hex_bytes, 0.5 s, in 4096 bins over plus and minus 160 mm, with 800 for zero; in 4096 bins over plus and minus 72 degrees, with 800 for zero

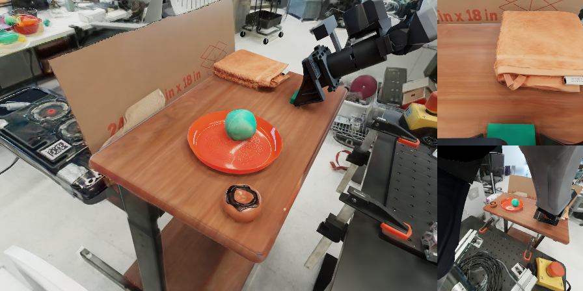R 237 339 611, -67 63 38, 50 1 87, 74. Camera 351, 4 64 76, 100 -7 0

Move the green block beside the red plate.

7E181180F7FE7FA801057
